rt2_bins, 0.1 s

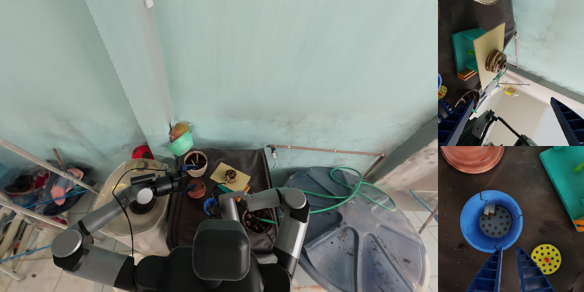R 332 -20 88, 36 15 -92, 40 -92 1, 19. L 430 103 278, 53 -77 -36, 47 -10 88, 101. Camera -51 -15 1063, 67 0 -75, 2 -100 1

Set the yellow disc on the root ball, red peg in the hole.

0 126 117 124 126 131 131 204 128 128 128 128 128 128 0
